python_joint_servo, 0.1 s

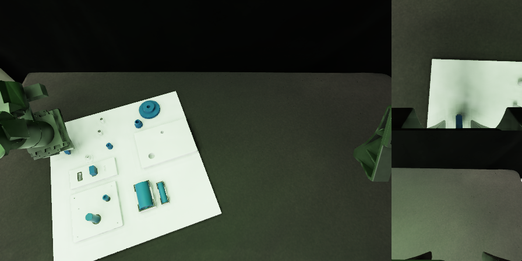R joints 0 73 72 -42 0 0, 336 -252 232, 73 -1 -68, -1 -100 1, 74. L joints 18 117 82 -26 -2 -3, 434 394 31, 46 18 -87, 37 -93 0, 37. Camera 201 32 567, 47 3 -88, 1 -100 -2
right.servo_j([0.000, 1.269, 1.262, -0.740, 0.004, -0.004])
right.gripper.move(0.074)
left.servo_j([0.318, 2.044, 1.437, -0.452, -0.031, -0.051])
left.gripper.move(0.037)

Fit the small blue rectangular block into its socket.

left.gripper.move(0.035)
